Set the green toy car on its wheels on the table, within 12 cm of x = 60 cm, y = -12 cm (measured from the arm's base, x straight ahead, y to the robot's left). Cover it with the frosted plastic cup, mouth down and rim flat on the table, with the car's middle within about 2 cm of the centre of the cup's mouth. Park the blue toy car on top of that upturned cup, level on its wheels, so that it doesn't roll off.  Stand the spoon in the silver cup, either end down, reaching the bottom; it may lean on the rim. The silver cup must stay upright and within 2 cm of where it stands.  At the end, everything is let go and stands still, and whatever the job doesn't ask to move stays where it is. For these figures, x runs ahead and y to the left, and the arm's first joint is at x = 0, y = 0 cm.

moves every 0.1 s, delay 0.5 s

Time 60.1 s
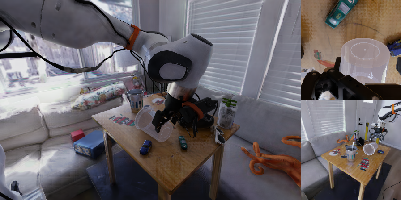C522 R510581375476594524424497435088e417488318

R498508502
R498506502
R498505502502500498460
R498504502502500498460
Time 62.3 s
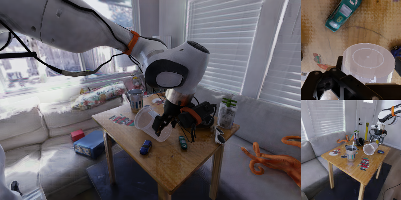C522 R510585376478594526424500435083e416488318

R499474498493501497490
R500463496488503495490
R500453493482505492490
R501447493478507490490
R502448490476508489490
R503450489475509488490
R505455487474509488490
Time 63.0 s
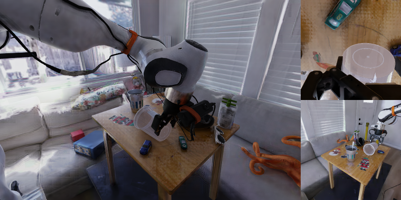C522 R509583376480595524425500434083e415488317

R507458486474510488490
R510461486474510488490
R512463486474510487490
R515466488474511487490
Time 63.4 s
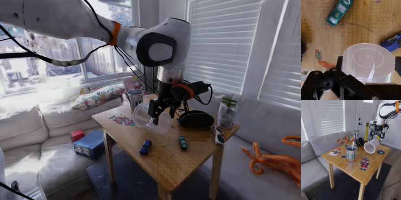C522 R508571375491599506423496437083e410486315

R517468490474511486490
R520472492474511486490
R522474494473511486490
R524476496473511486490
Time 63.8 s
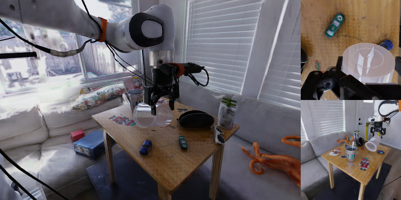C522 R508561372503598482419492442083e408486315

R525477498474511485490
R526479501474511485490
R526480502474511484490
R527482504474512484490
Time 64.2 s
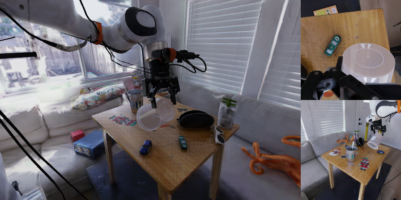C522 R510554368514590459415490448083e409487319

R527484505474512483490
R527487507474511483490
R526490508474511483490
R524494508477511484490
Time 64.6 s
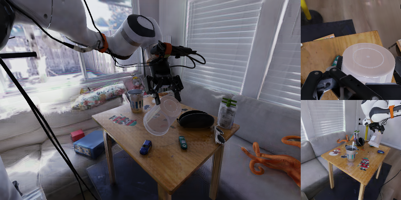C522 R514550367522575438411489455083e414489328

R521496508480510485490
R519496507483509486490
R515494506487508488490
R512493505491507489490
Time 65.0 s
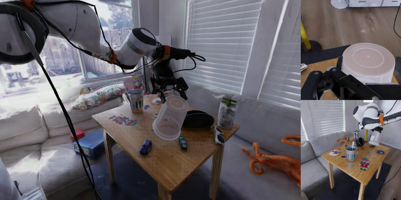C522 R520549368527554421408491462083e420494339

R510493505493506490490
R508492504494506491490
R508493503494506491490
R507492503495505492490
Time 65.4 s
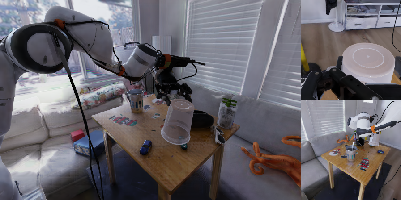C522 R525552370528536411406493468083e425502348

R506491502496505492490
R504489502497505493490
R503487501497505493490
R503486501497504493490
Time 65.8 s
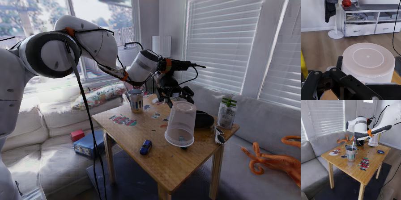C522 R527554371527530409405494470083e427505352

R503487501498504493490
R503489502498503494490
R503493503499502496490
R502496502
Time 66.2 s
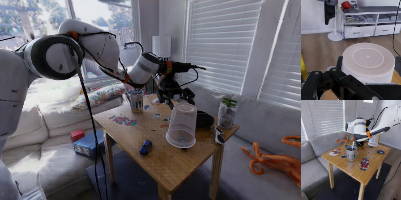C522 R528555371527528408405495470083e428507354

R501498501
hold
hold
hold
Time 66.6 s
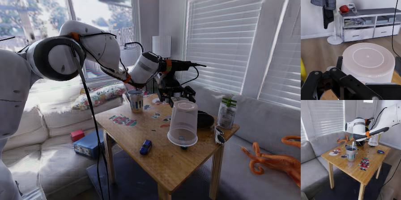C522 R528553371526525407404498473083e429508355

hold
hold
R499505500
R500510501
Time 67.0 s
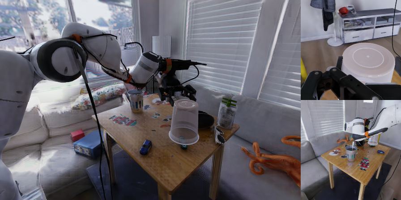C522 R528552372525524406403500474083e429510356

R500517502
R500524502
R500527502
R499528502
R499525501
R499521501503499501490
R499516501504499501490
R499513501504499501490
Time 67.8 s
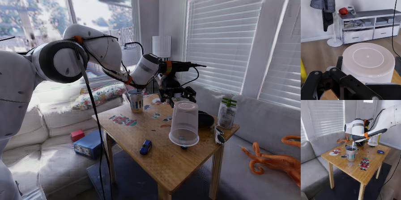C522 R529554372525523406403500474083e430510357

R499511501504499501514
R500511501504499501505
R500511501504499501505
R500511501504499501500
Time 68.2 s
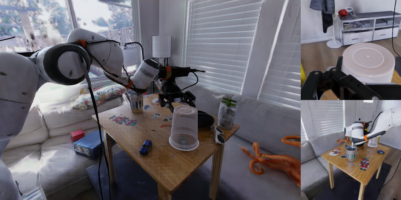C522 R528559372525521405403500475083e431512358

R499509500504499501500
R499506499
R499502498
R499499497
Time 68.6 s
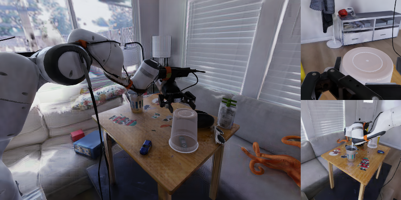C522 R528559372525521406403500475088e431512359

R499498497
R499498497
R500499498
R498493504
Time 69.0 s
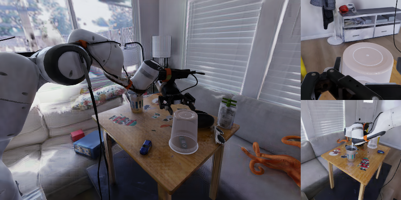C522 R529562373525524406403500474088e431512358

R497487510501501500500
R494481514504502500500
R491477518508503500500
R484478514513506501500
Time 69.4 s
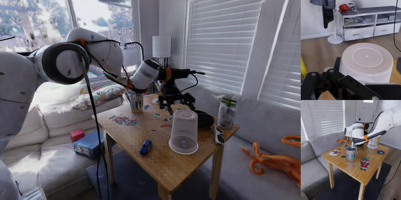C522 R528562372525525407404500474088e430511358

R478480510518508501500
R471484504521509501489
R466487499523510500489
R461492494524510500486
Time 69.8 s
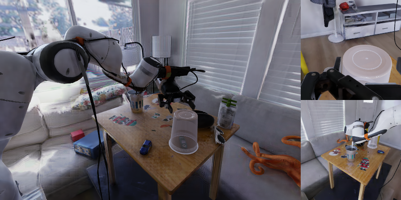C522 R528559373526528408404502474088e430510357

R458497491524510500494
R457504488524509500488
R457508486524508500493
R458515484524508499488
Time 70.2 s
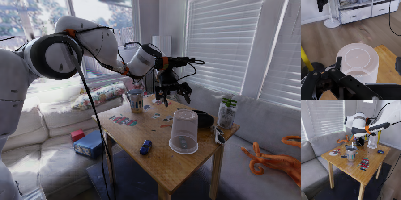C522 R522555376520545413402506481081e427506353

R459520483524507499493
R461526482524507499490
R464530481525507499495
R469535481525508499500
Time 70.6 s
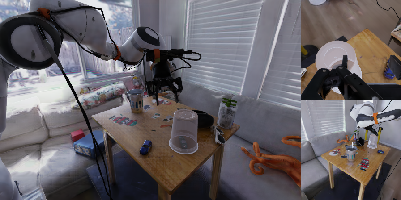C522 R511553374511566426401509493067e422497342

R473537481525508499500
R482528485517506500500
R486526487516505500500
R491524492515504500500
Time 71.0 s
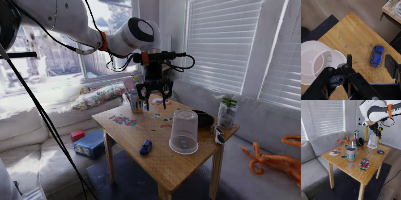C522 R501558371505583445401509504055e412489326

R494524494515504499500
R496521493514504499500
R498518494513504499500
R499514496512503500500
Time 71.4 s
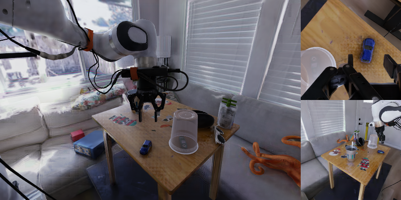C522 R493568366501594465401507515054e403485312

R500511497510502500500
R501508497508501500500
R502507498508500500500
R503508498509500500500
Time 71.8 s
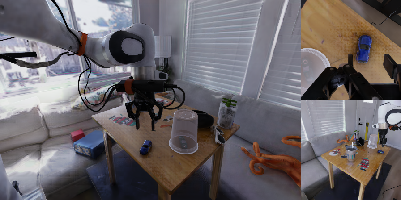C522 R491575365500598480402505521054e398485305

R504508498509500500500
R505505497507499500500
R505502497504497500500
R505500498501496500500
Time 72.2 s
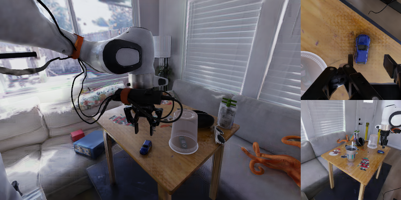C522 R490578364500600491404502526054e395485300

R505499499500496500500
R506499499500496500500
R506499499500496500500
R506499499500496500500
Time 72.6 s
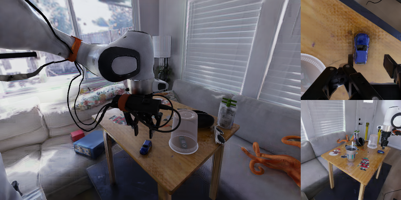C522 R489581364500600499405500530054e394485297

R505499499
R505499500
R504499500
R503499501
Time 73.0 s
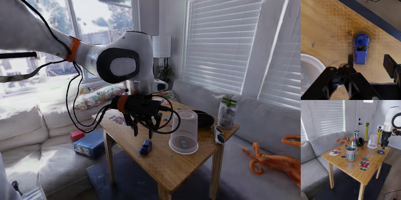C522 R489581364500600500404500530054e393486296

R503500501
R502500501
hold
hold
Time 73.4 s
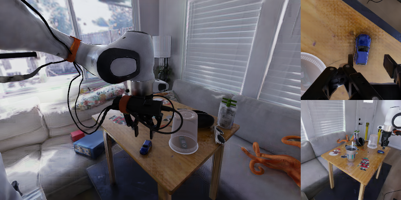C522 R490581363500600501404500527054e393486296

hold
hold
hold
hold
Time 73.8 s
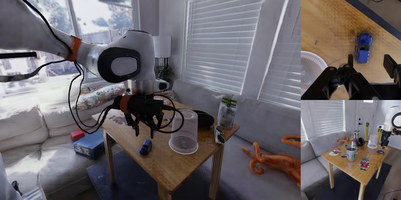C522 R491580363501600501404500527054e393485297

R498500499
R498500499
R498500499
R498500499
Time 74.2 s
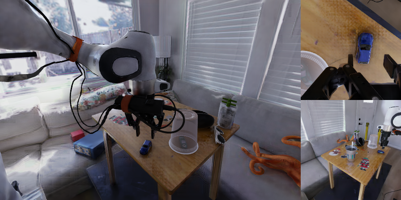C522 R491581363500600500404500527054e394485297

R498500499
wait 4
R499507501500503500500
R499515501500506500500
R499525501500508500500
R500534502500509500500
R502536503500508499500
R503535503500506498500
R504527503500504498500
R504521503501503498500
R504513503501503498500
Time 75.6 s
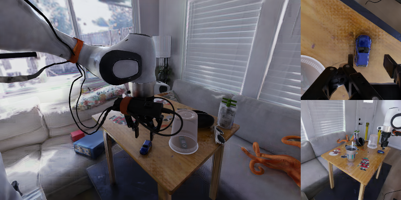C522 R490583363499600500404499530054e395485298

R504508502501503497500
R504506502501503497460
R503505502501503497460
R503505502501503497460
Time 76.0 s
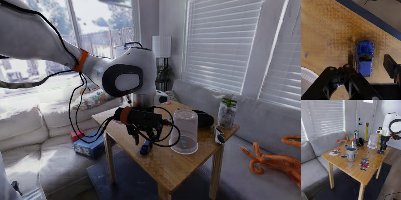C522 R490592363498600499406498533054e397485301

R503505502501503497460
R502505501501502498470
R501505500500502499471
R500505500500501499471
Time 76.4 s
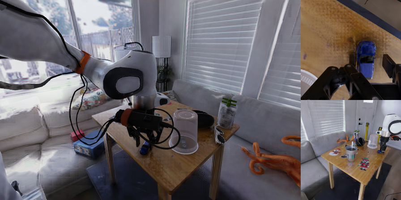C522 R490593363498600499406498533045e398485301

R499505499500500499471
R498505499
R497505498
R497505498
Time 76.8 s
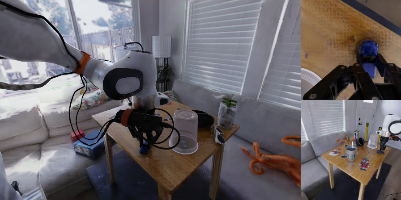C522 R491593364499600500406499535029e398485301

R496505498
R497494499
R498483499
R502463501
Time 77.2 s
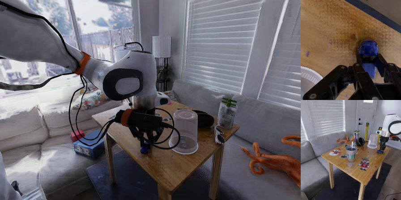C522 R491593364500600501406500535029e397485301

R506445503
R513428505
R519421507
R526422507
R532426508
R542436509498500503490
R551445510498499503490
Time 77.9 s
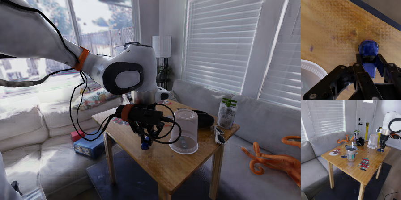C522 R493587365501600501406500535029e397485301

R556461510497498504490
R558474508497497504490
R553483507497497504490
R547491506498497504490
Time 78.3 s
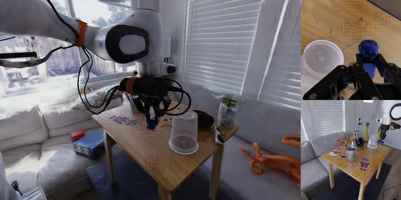C522 R499565367503600502407502537029e397485301

R538495505498496503490
R531497503499496503490
R523496502499496503490
R516497502499497503490
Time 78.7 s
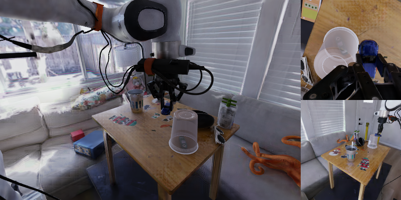C522 R513555369503600502408502538029e405485310

R510497501499497502490
R507498501499497502490
R505499501500497502490
R504499501500497502490
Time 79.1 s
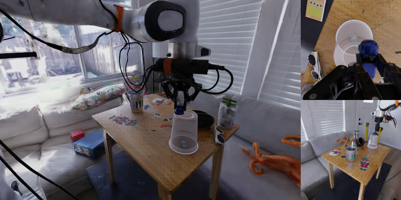C522 R524556370502600501407502538029e414487318

R504500501500496501490
R504501501500496501490
R504500501500496501490
R504500501500497501490
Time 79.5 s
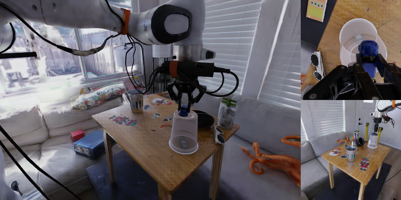C522 R527558370501600500408501538029e417488320

R504500501500497501490
R504500501500497501490
R504500501500497501490
R504500501
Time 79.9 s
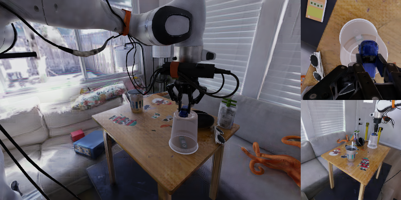C522 R527559370501600500407501538029e417489320

R503500501
hold
hold
hold
hold
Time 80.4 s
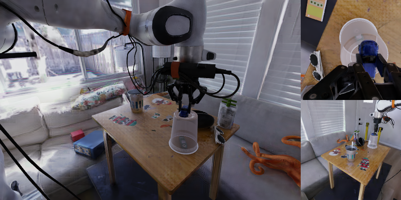C522 R528559371501600500407501537029e418489320

hold
hold
hold
hold
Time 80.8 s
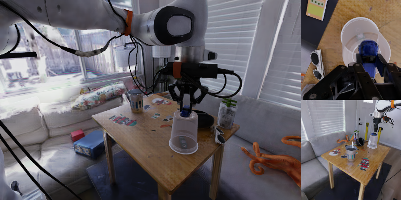C522 R529559371501600500407501536029e418489321

hold
R498500500500500500525
R498500500500500500525
R498500500500500500525
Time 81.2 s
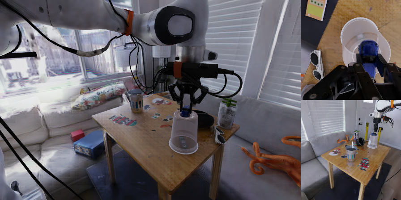C522 R529559371500600500406500535029e419489321

R499499500500500500517
R499497499501500500507
R499496499
R499496499
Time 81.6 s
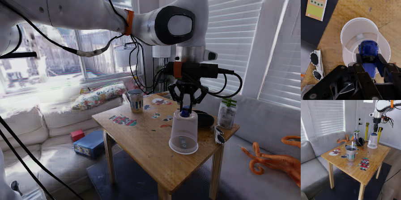C522 R529559371500600500406500535033e419489322

R499496500
R499496500
R499496500
R499497500
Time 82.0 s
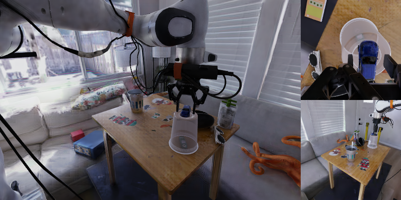C522 R529560371499600499406500535054e419489322

hold
R499490499
R499481499
R500467500
R501457500
R502456500
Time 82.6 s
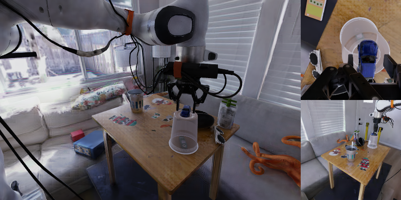C522 R529559371500600500406500535053e419489322

R503460500
R504475500
R505489500
R506499500
